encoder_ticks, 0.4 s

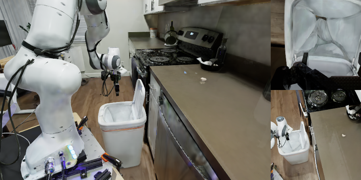R joints 32 31 4 -123 -6 155 67, 449 335 -155, -1 0 -100, 43 90 0, 88. Camera -29 -506 357, 55 70 -45, 78 -62 -1
2410,2399,2099,643,1983,3807,2809,88

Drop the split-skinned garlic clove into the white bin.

2411,2404,2098,648,1982,3808,2810,87
